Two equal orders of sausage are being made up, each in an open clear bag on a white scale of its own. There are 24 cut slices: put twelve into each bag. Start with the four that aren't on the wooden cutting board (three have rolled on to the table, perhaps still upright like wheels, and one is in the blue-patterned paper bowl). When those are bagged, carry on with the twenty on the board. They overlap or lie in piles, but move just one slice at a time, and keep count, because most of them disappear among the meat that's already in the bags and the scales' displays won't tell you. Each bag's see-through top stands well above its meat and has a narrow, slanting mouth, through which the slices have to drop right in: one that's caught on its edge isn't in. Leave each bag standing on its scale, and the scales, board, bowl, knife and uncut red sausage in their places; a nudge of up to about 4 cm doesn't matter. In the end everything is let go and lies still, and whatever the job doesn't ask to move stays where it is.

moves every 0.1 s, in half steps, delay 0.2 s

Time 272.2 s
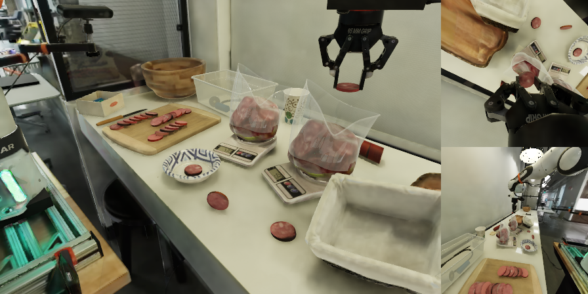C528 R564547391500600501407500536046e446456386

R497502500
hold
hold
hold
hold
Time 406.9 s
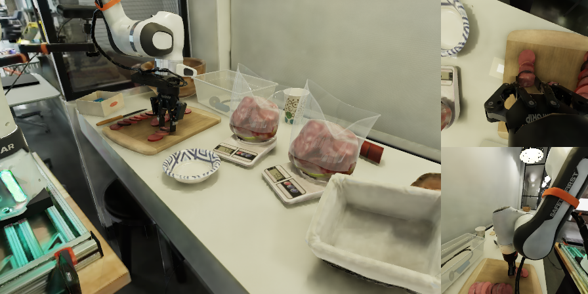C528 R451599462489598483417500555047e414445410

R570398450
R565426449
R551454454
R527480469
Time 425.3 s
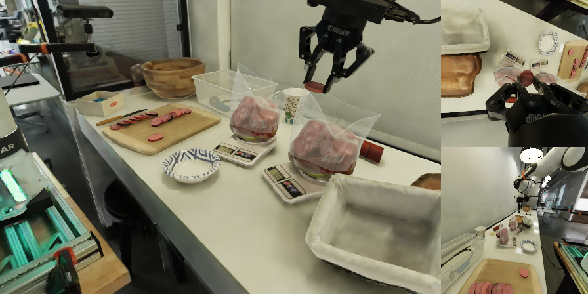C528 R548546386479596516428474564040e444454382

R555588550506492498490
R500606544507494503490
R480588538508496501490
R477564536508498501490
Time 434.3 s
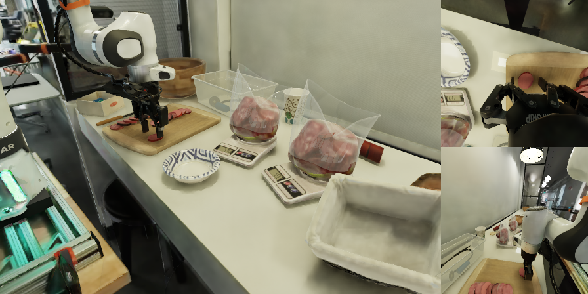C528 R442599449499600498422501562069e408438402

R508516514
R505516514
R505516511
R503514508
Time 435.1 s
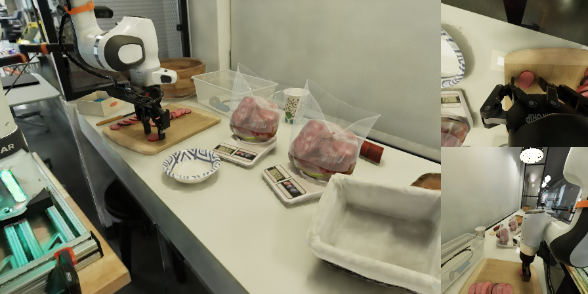C528 R443602451500600500423500563069e410440404

R499496498
R499496498
R499496498
R499496498
R499496498
R499496498
R499496498
R499496498
R499496498
R499496498
R498496497
R498498497
R497498495
R497500495
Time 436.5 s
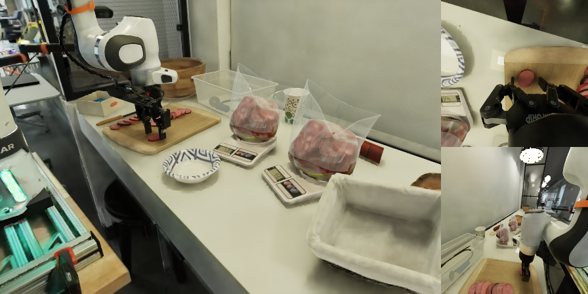C528 R444601452500600500423500563069e410440405

R497500495
R498500497
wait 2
R500500500500500500460
R500500500500500500460
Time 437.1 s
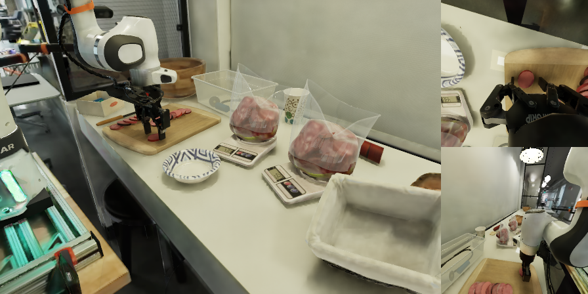C528 R443601451500600500423500563069e410440404

R500500500500500500460
R500500500500500500460
R500500500500500500460
R500500500500500500460
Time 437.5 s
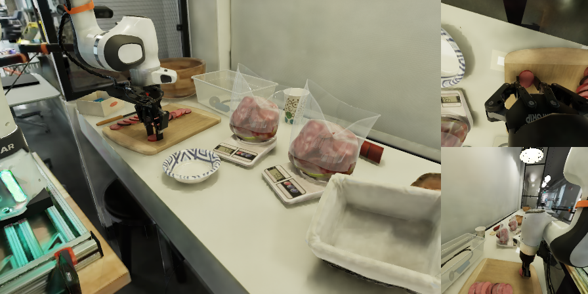C528 R443601451500600500423500563043e410440404

R500500500500500500460
R500500500500500500460
hold
hold
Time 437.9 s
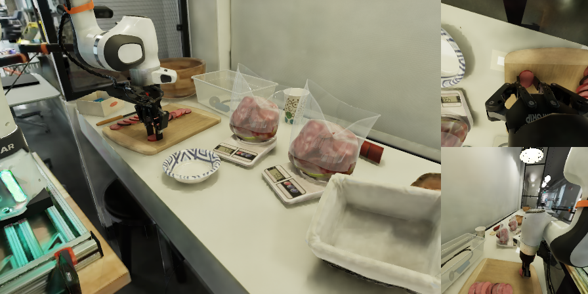C528 R443601451500600500423500563042e410439404

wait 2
R500484500
R500468500
R514432492
R526400484
R551392469
R569398456
R563424453
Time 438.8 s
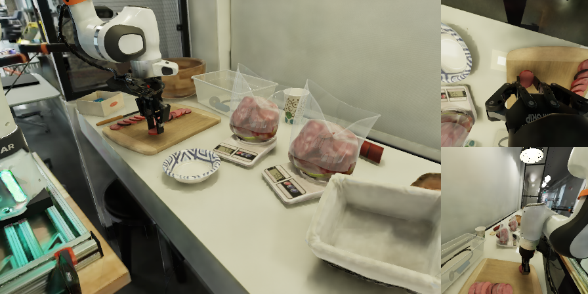C528 R446594451499600500423499564042e407436398

R550450460
R528476473
R511492485
R503500490
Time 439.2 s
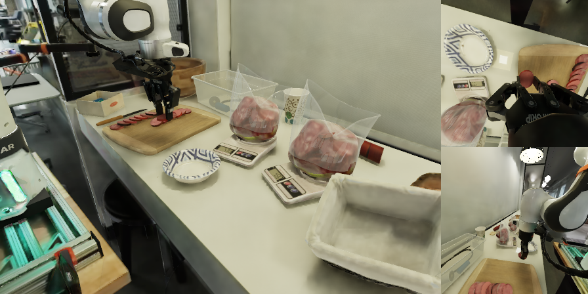C528 R454582447499600502423498564042e403431388

R503502493
R504502495
R505500497
R505500497
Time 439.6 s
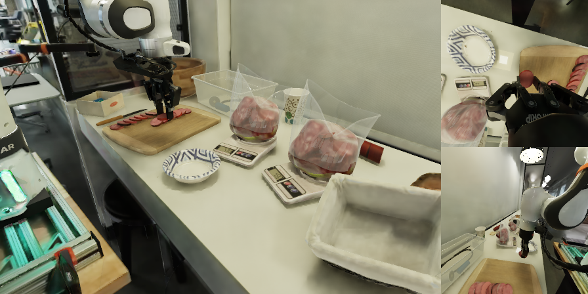C528 R455581445499600501423499564042e403431386

hold
hold
R501500504
R499500506
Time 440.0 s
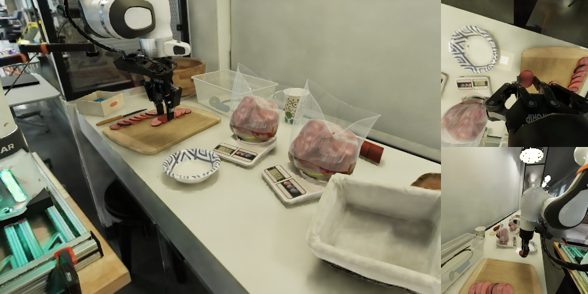C528 R455581444500600500422500563042e403431386

R499500506
R499500506
R501500504
hold
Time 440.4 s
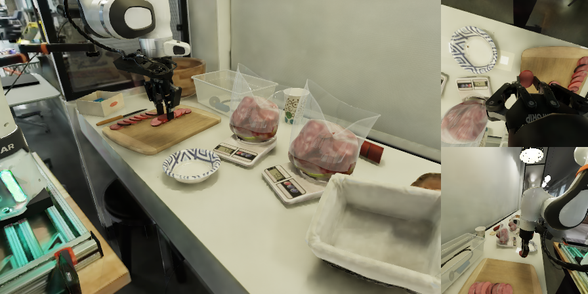C528 R455581444500600500423500563042e403431386

hold
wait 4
R523488452
R544474403
R570456350502500503490
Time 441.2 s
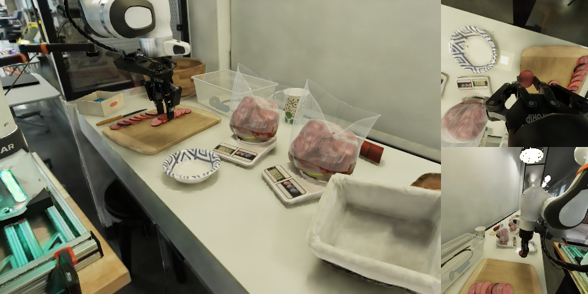C528 R456581445500600500423500564042e403430385

R585440315507498507490
R588430316511496509490
R584428331515494511490
R584430360518494512490
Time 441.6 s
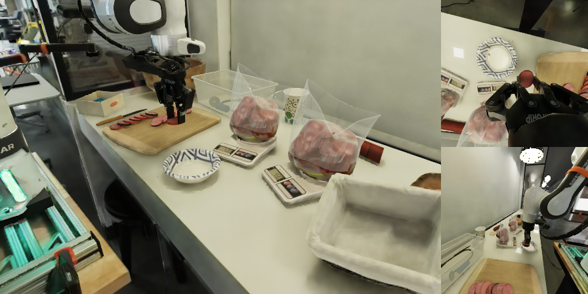C528 R468577425498600498424499565041e403429378

R595434384519494513490
R614436405519494513490
R629440416519494513490
R649444429516494513490
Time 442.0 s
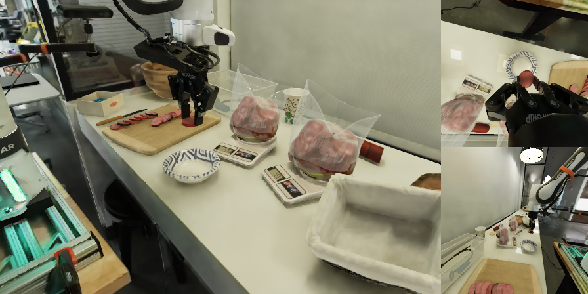C528 R482567401491599505425490565041e401428367

R661452437514494512490
R674460455511494512490
R685466470509494513490
R693472489507494510490
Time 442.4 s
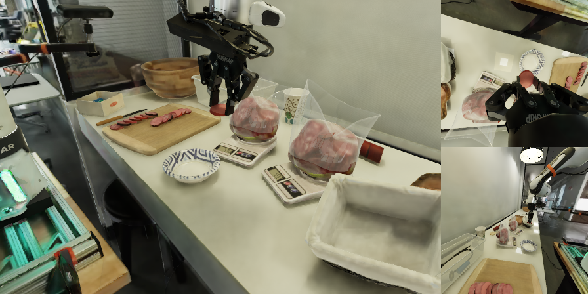C528 R500555388485598514426480564041e408430370

R699476501506492508490
R696482511503492505490
R692486519503492505490
R678502526504492502490
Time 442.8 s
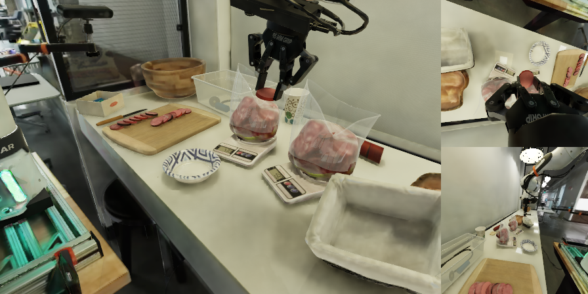C528 R524546384481597516427475564041e425438379

R668514530506492501490
R657546536506494501490
R650570539506494501490
R617596535
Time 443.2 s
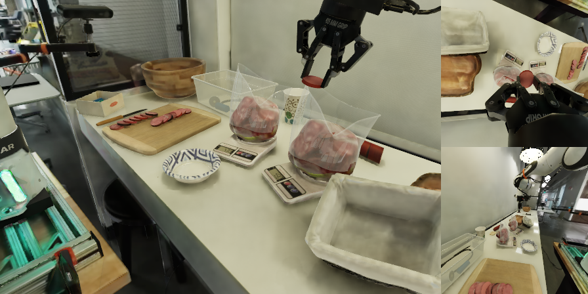C528 R546542386479597515427474563041e443453383

R588610531506498498490
R538616530506498498490
R499616530508500497490
R492588530508502494490
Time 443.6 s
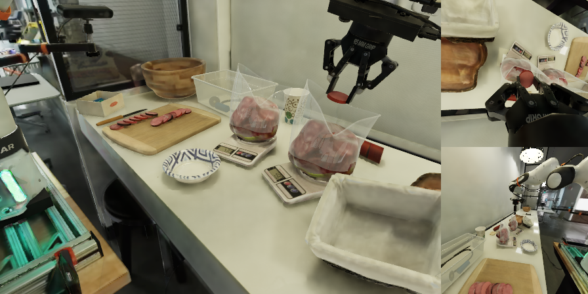C528 R559553389477596514426473562041e456470383

R489564530510502493490
R496530522511500495490
R499508513511500495490
R503500508511500495514
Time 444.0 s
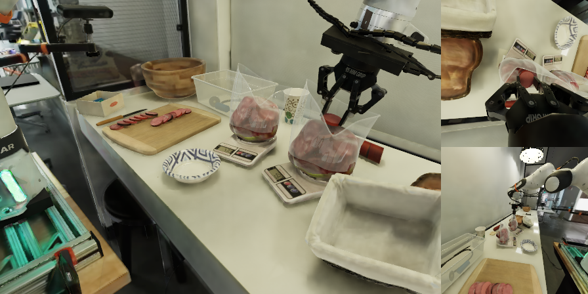C528 R558565392476596512426474562041e457474385

R503500508511502495512
R502504506511502495512
R502508506511502495505
R502510506511500495500
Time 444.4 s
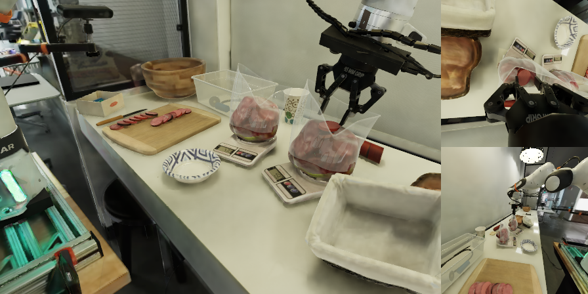C528 R558565393476596513426474562051e457473385

R502512506511500495500
R502510506509500496500
R500506507508500497500
R502502506506498498500
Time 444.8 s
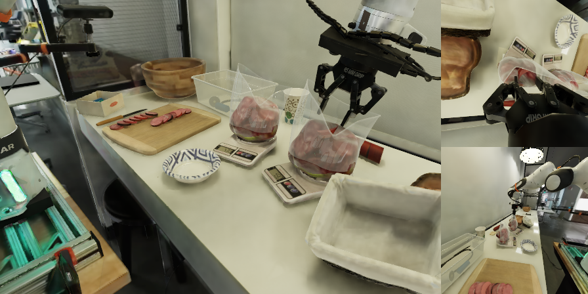C528 R558565392477596514426473562054e457472385

R502498506
R502498503
hold
hold
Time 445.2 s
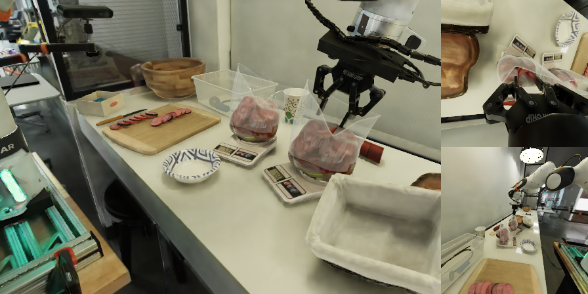C528 R558566393478596517426472561054e456472385

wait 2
R511454488
R523406477
R513370476
R497350478
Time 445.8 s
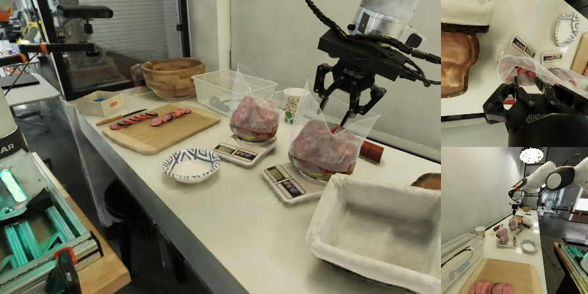C528 R559564393479596518425472561054e456471384

R448388495495502503500
R433436503492502506500
R386478519490502507500
R344508529491504504500
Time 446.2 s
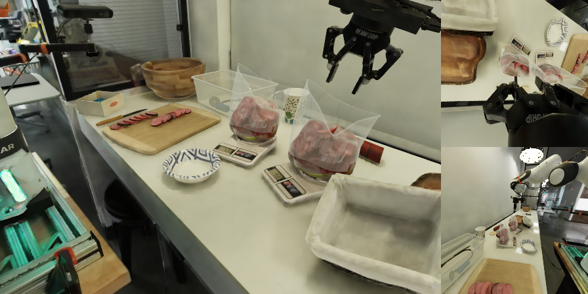C528 R559545391481596521424472559054e453465381

R360516523491504504500
R324518531494504502500
R313530534494506499500
R305544540495508493500
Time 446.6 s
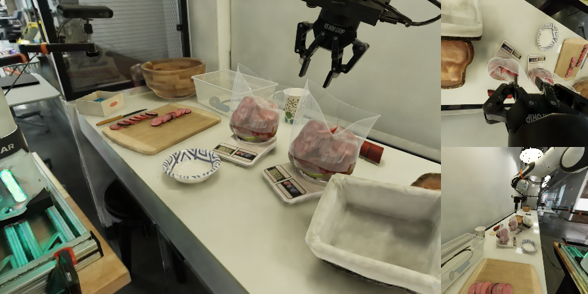C528 R545545397480596519424472558054e441451384

R302550549496508491500
R306554554495506489500
R313548558496506488500
R324544563497506485500
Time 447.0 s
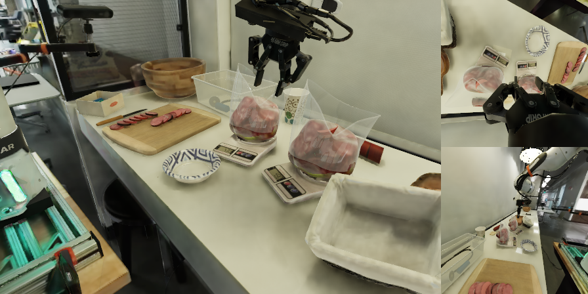C528 R521552405482597518423475559054e424438383

R333540569498506484500
R341538573497508482500
R351536581497508482507
R359538585497508482507
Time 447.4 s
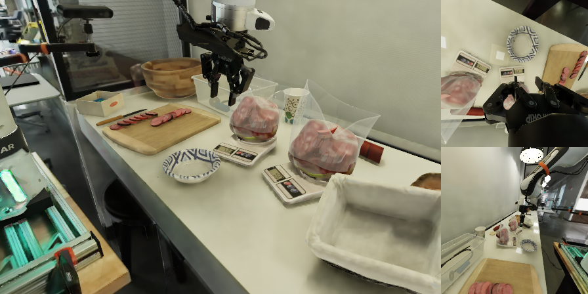C528 R495561418489598517422481560054e409431377

R369538592498508484508
R378540598498508484500
R389542606498508484500
R396542613498508484500
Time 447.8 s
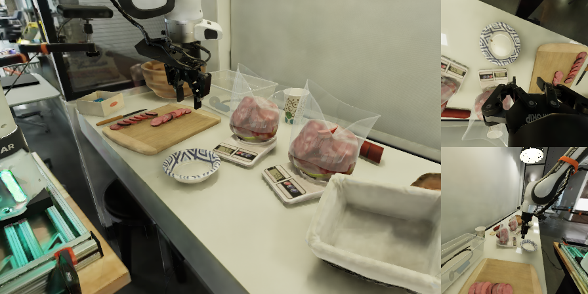C528 R473569433497599516421488560062e401428375

R403546620497508485500
R410552625498508487500
R420558633498508490500
R424562639496508491500
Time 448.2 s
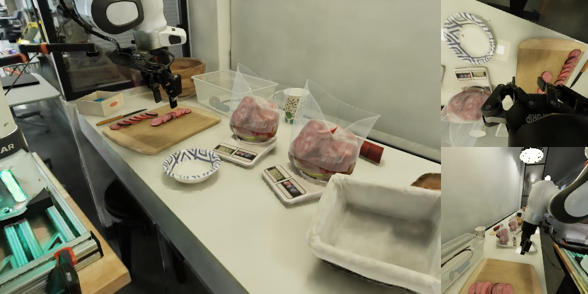C528 R454574450506599516421495561063e398428380

R437564640497508492500
R451566642497508495500
R478570611497508495500
R502574582497508495500
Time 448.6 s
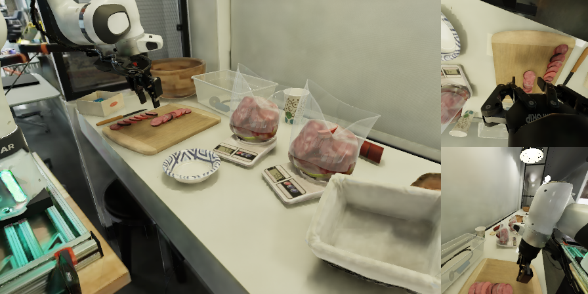C528 R438581469510598516421498561063e399432392

R531556537497508495500
R548534503497506495500
R548516495498506497500
R542504497498506497500
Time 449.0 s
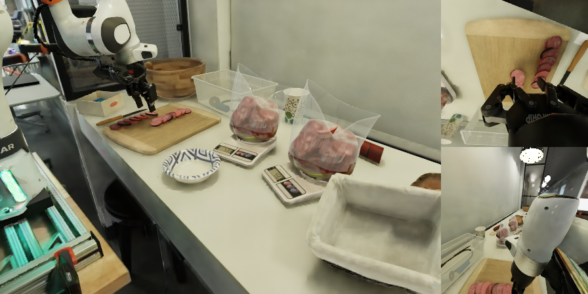C528 R433589479510598516421498562063e400437404

R533502501
R525502504
R525502504
R525502504
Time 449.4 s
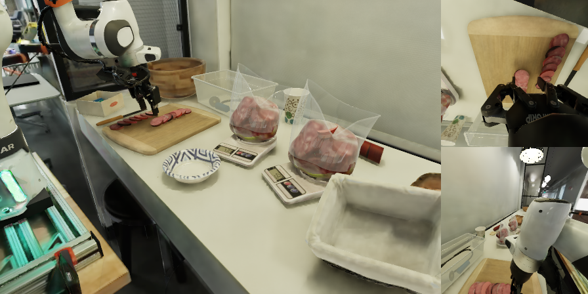C528 R435590477511598516422499563063e402438405

R522502504
R517504503
R507506503
R501508502
R497506500
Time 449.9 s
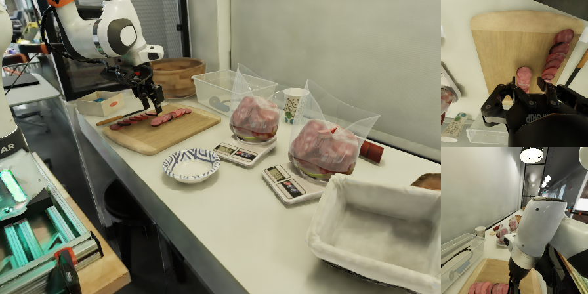C528 R438589478512598516422499563063e402438405

R497504500
R496500501
R496498501
R496498501
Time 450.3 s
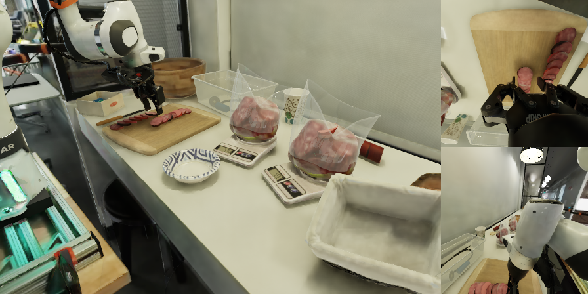C528 R439590478512598515423500564063e402438406

R497498500
hold
hold
hold
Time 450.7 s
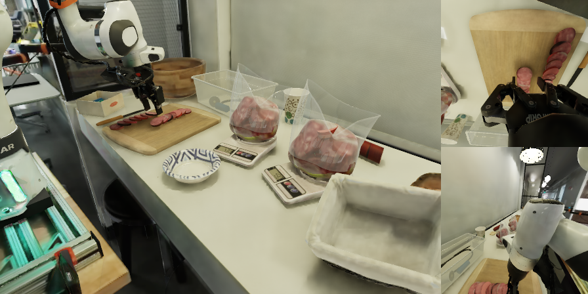C528 R438590478512598514423500564063e402439407

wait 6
R501516502
R502532506
R502548510
R505560514
R505558518
R505554518
R505542518
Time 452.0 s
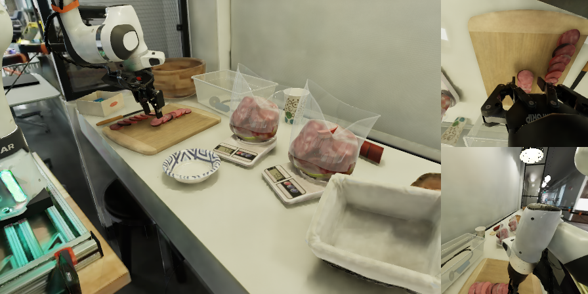C528 R438593477512598513423501564063e403440409

R505530518
R504520517
R504512517
R503510515
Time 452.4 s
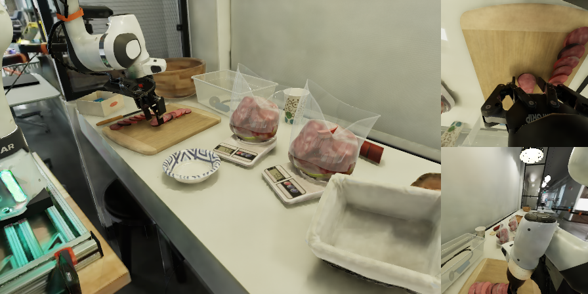C528 R438599478512599512423501564063e404444414

R502508513
R502510513
R500510510
R500508507
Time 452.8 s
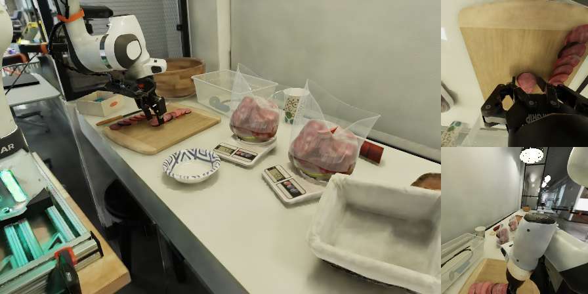C528 R439600479512598513423501563063e405444414

R501506504
hold
hold
hold
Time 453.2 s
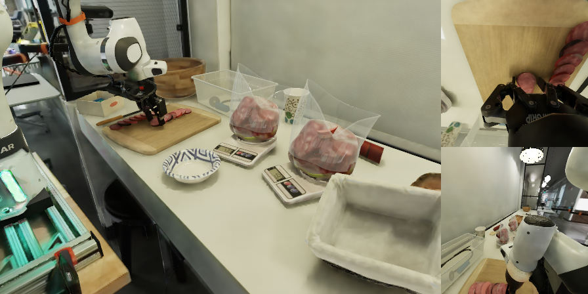C528 R439601480512598514423500564063e405445416

R497496500
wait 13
R499500496
R499500496
R499500496
R499500496498498501460
R499500496498498501460
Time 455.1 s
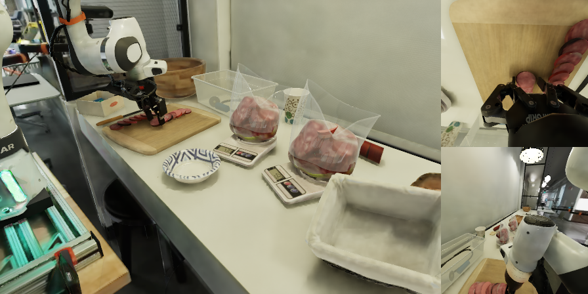C528 R439601480512598515423500564063e405445416

R499484496498498501460
R500466497500500500460
R514432488500500500460
R525400480500500500460
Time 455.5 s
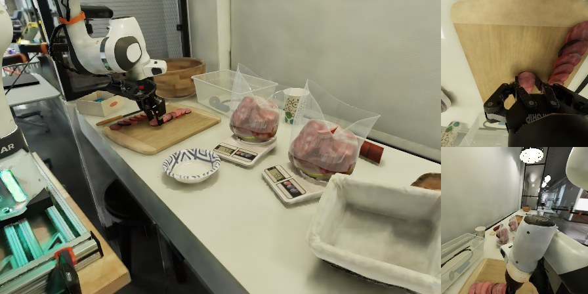C528 R439600480512598515423500563050e405445414

R547396462
R564400448
R556426448
R544450454
